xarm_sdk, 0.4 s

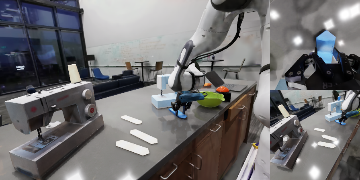R 457 -256 20, 16 -10 -98, 52 85 -1, 49. Camera 31 491 414, 74 -63 -25, -66 -75 -7
arm.set_servo_cartesian([457.2, -256.3, 19.8, -179.6, 11.0, 148.7])
arm.set_gripper_position(476)

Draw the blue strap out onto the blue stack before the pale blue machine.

arm.set_servo_cartesian([468.1, -261.0, 22.4, -180.2, 12.0, 148.8])
arm.set_gripper_position(95)
